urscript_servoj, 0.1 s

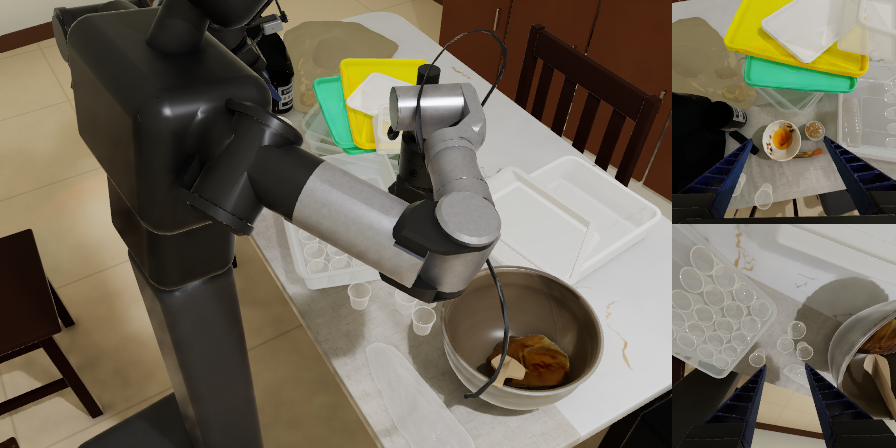R joints -49 -71 34 -125 -82 99 -47, 289 -250 157, 3 1 -100, 31 -95 0, 56. L joints -3 37 26 -138 54 101 87, 344 315 176, 54 -17 -82, -27 -96 1, 103. Camera -289 -807 978, 42 58 -70, 81 -59 -1
servoj([-0.8531, -1.2441, 0.5971, -2.1870, -1.4344, 1.7297, -0.8270]) # right
rq_move(116) # right
servoj([-0.0574, 0.6536, 0.4590, -2.4074, 0.9391, 1.7706, 1.5210]) # left
rq_move(0) # left

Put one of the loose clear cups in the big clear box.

servoj([-0.8394, -1.2755, 0.6161, -2.2025, -1.4302, 1.7037, -0.9979]) # right
rq_move(118) # right
